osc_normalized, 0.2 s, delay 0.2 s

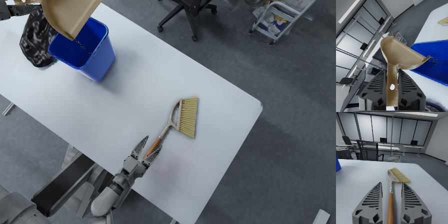R 357 -274 125, 90 -5 -42, -2 -100 7, 70. L 564 395 384, 83 -20 -51, -54 -50 -68, 45. Camera 364 -351 1104, 15 10 -98, 56 -83 0

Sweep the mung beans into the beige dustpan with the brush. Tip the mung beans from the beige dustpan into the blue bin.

[0.000, 0.000, 0.000, 0.000, 0.000, 0.000, -0.19, 0.012, -0.030, 0.033, 0.066, 0.013, -0.004, 0.44]
